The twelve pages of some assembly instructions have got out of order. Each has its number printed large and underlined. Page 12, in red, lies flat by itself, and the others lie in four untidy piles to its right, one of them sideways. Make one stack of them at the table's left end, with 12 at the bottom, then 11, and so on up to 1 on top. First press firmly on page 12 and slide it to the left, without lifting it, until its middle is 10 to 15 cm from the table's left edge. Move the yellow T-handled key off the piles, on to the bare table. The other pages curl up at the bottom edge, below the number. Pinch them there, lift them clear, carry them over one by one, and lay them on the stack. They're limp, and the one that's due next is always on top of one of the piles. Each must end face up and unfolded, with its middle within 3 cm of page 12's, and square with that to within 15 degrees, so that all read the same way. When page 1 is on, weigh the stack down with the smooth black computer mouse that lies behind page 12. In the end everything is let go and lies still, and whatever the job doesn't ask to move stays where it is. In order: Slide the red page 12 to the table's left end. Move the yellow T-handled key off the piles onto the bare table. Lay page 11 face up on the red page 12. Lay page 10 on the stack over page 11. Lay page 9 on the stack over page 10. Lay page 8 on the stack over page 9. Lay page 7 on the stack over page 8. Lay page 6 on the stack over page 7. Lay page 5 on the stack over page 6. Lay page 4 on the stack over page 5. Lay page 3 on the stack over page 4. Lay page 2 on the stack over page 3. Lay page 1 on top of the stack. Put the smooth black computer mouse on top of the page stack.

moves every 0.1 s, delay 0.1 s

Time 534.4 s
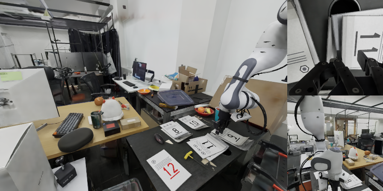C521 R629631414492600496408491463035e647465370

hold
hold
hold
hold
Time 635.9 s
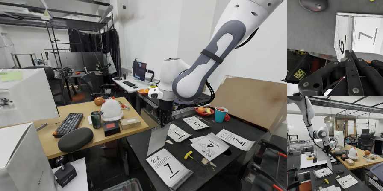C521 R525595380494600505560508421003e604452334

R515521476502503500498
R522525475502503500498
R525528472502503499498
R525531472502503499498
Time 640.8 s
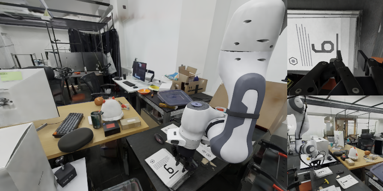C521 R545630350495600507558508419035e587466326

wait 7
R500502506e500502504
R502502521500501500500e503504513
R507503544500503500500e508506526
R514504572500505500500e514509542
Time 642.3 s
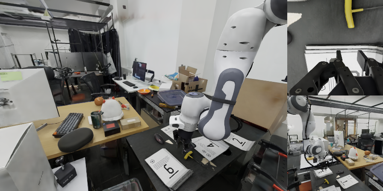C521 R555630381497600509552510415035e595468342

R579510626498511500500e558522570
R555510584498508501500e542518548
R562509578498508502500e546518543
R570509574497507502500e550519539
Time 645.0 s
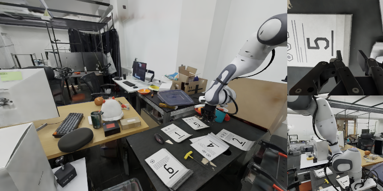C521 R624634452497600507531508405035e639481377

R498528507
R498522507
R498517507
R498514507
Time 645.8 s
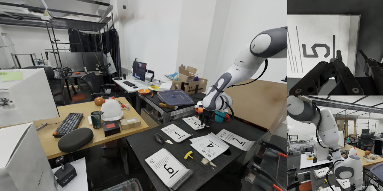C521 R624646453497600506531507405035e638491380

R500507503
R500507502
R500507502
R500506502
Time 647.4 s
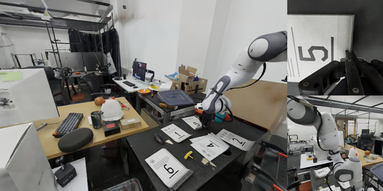C521 R623650454497600508531508405003e638495380

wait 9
R500496500
R500492500
R500472502
R499451504
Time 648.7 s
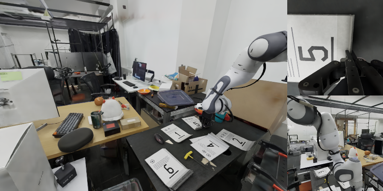C521 R623649454497600508531509405002e638494380

R499433505
R499421501
R499417499497500499498
R499417497497501499498
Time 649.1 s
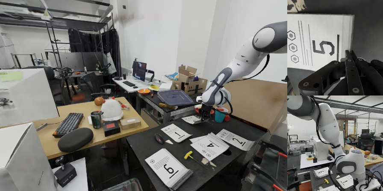C521 R622633460496599511532512406002e638484378

R499419497496501499498
R500422498496501499498
R497424497497500499498
R493425495497498499498
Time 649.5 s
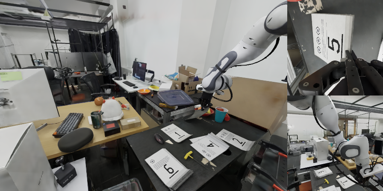C521 R620610465496599510532511406002e639470372

R484441483497497499498
R476456472497496499498
R472470465497496499498
R469482459497496499498
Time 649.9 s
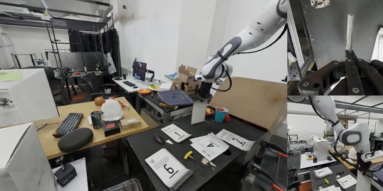C521 R614593464496599510536511407002e638460365

R469489457498497499498
R470492456498498499498
R470493457499498499498
R470493459500498499498
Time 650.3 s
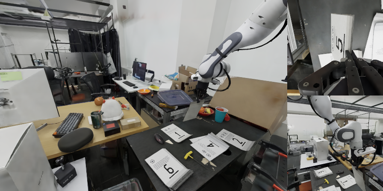C521 R602591454496600507540509409002e634456360

R470493460500498499498
R470493461501497499498
R470492461501497499498
R471492462
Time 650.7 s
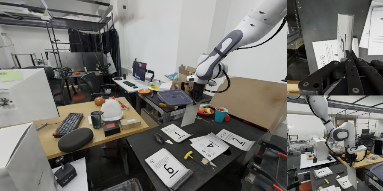C521 R591592444495600507544508410002e630453356

R471492462501498499498
R471492462501497499498
R470493462
R470493462501497499498
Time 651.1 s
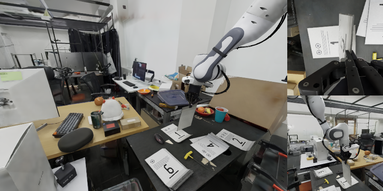C521 R580591434495600507547508412002e627451352

R470493463
R470493464501497499498
R470493464
R470493465501497500498
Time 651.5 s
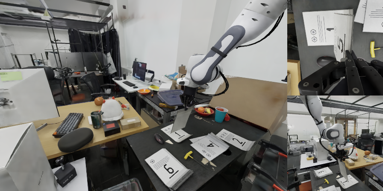C521 R569591424496600506550508414002e623449349

R471493465
R471493465501497500498
R471493465
R470493466501497499498
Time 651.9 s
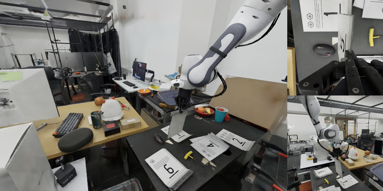C521 R558591414495600506554508416002e619449345

R470494466501497499498
R470494466501497499498
R471495467
R470496468501499499498
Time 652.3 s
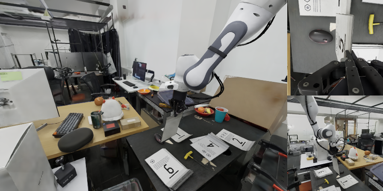C521 R548591405495600506557508418002e615449343

R469497468
R469499469501499499498
R467501471
R466503472
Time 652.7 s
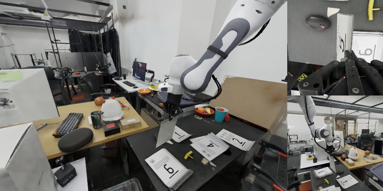C521 R537591393494600506559508419002e611449338

R466505473
R472511470
R478516467
R488515475
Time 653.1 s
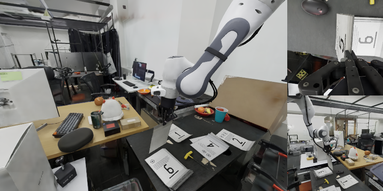C521 R527592383494600506559509420002e606450336

R500519478
R511522480
R519527478
R525530475
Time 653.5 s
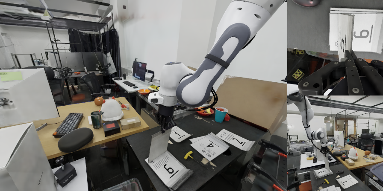C521 R525598374495600505559507420002e603452334

R526532473
R526534473
R524532474
R523533475
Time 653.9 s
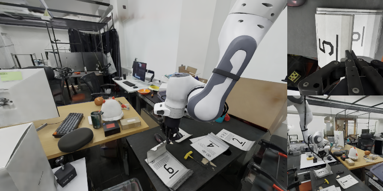C521 R532608366495600506559507420002e600455333

R522533476
R521534476
R519537477
R518539479
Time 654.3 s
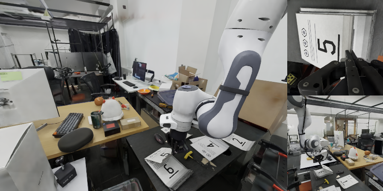C521 R537618359495600506559508420002e595458331

R515539483
R512539486
R509534489
R506531492
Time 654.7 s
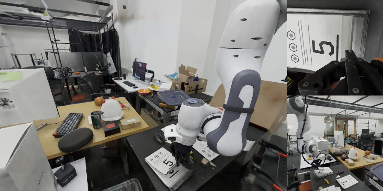C521 R543630353495600506559508420002e588466329

R502526495
R500522498
R499517499
R499513500
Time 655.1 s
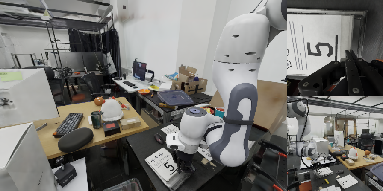C521 R545638351495600506560508420002e584473329

R498509500
R498507500
R498505500501502500533
R498503500500502500533
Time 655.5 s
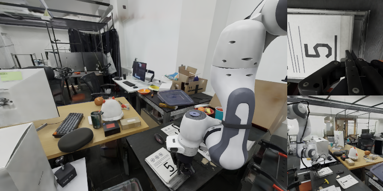C521 R545640351495600506560508420004e583475329

R498502499500502500530
R499502499500502500521
R499502499500502500511
R500502499
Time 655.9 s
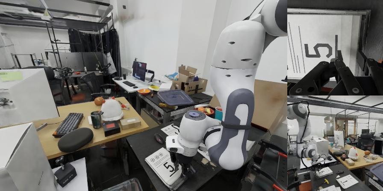C521 R544641351495600507559508420034e583476328

hold
hold
hold
hold
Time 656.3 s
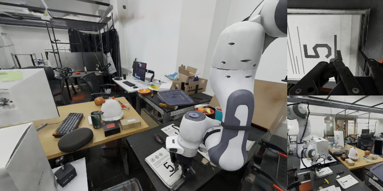C521 R544641350495600507558508419035e582476328

hold
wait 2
R500477500
R500455500
R501456499
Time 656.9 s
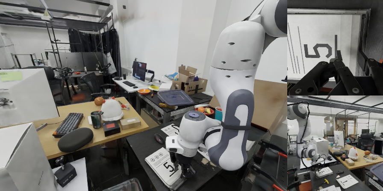C521 R543640351495600507558509419035e583475328

R506463498
R510476496
R512486495
R511492495
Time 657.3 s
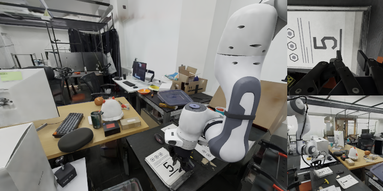C521 R542632352493599508558510419035e586468327

R510493496
R507493497
R503493498
R501495499
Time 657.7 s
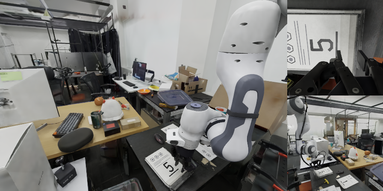C521 R544631351495600507558509419035e587467327

R500497500
hold
hold
R499502500
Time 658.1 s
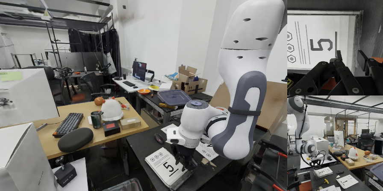C521 R544629351496600507558508419035e588465327

R499502500
R499502500
R499502500
R499502500
R499502500
